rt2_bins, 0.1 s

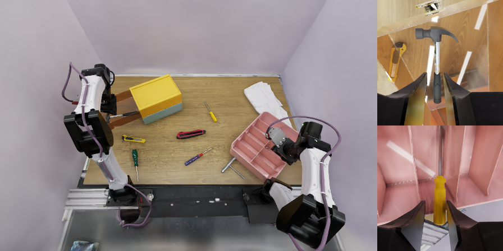R 163 -399 96, 35 -1 -94, 69 -68 27, 30. L 381 413 143, 0 35 -94, 98 20 7, 22. Camera -111 44 854, 50 -1 -87, -1 -100 0

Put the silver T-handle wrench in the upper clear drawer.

0 126 129 134 129 130 128 162 128 127 132 130 127 122 190
